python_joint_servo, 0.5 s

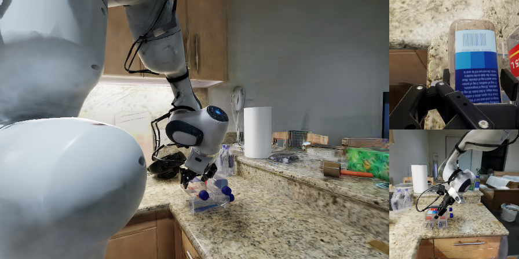R joints 8 8 9 -137 82 157 64, 536 191 96, 32 53 -79, 85 -52 0, 67. Camera -73 -259 358, 81 58 -6, 58 -81 -3
arm.servo_j([0.135, 0.146, 0.163, -2.395, 1.430, 2.745, 1.125])
arm.gripper.move(0.067)

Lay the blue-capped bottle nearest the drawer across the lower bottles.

arm.servo_j([0.108, -0.102, 0.140, -2.458, 1.089, 2.631, 1.489])
arm.gripper.move(0.088)
